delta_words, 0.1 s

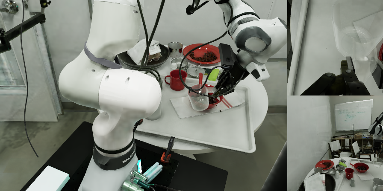R 285 621 807, -46 88 12, 15 -6 99, 25. Camera 812, 0 62 79, 100 0 0

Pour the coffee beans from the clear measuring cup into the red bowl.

R left 5 down 56 near 15 tipnear 2 cw 1 tipleft 15 close 25
